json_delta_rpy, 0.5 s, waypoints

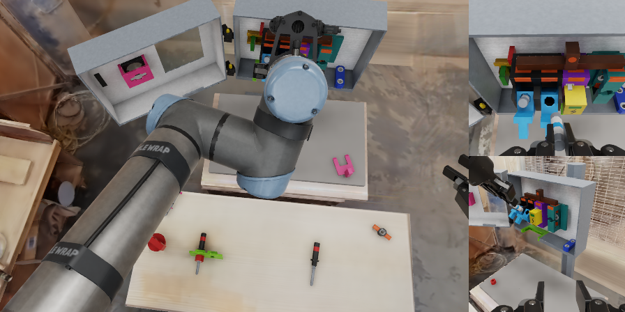R 448 -280 1215, 74 53 -41, 58 -82 0, 34. L 659 11 1185, 64 -5 -77, -9 -100 0, 13. Camera 247 80 1769, 35 5 -94, 5 -100 -3

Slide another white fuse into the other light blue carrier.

{"right": {"position": {"x": 0.0, "y": 0.0, "z": -0.1}}, "left": {"position": {"x": 22.1, "y": 6.2, "z": -9.9}, "rotation": {"roll": -0.7, "pitch": 2.5, "yaw": -0.5}, "grip": 0.00}}
